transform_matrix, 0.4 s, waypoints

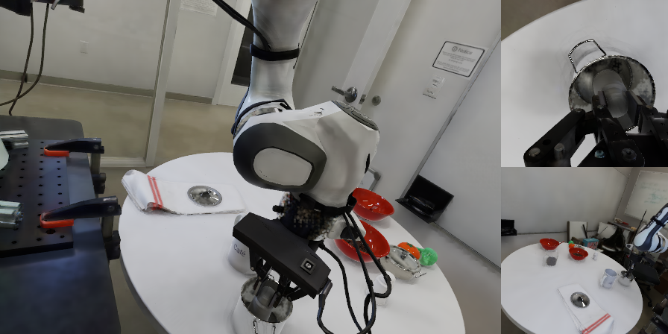R 437 -268 72, -2 3 -100, -40 92 3, 28. Camera 123 -516 476, 56 72 -42, 83 -48 28
matrix: -0.916 -0.401 -0.017 0.437 -0.401 0.916 0.026 -0.268 0.005 0.031 -1.000 0.072; gripper: 0.028

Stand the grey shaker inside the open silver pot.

matrix: -0.913 -0.408 -0.004 0.433 -0.408 0.913 -0.002 -0.272 0.004 0.000 -1.000 0.071; gripper: 0.042
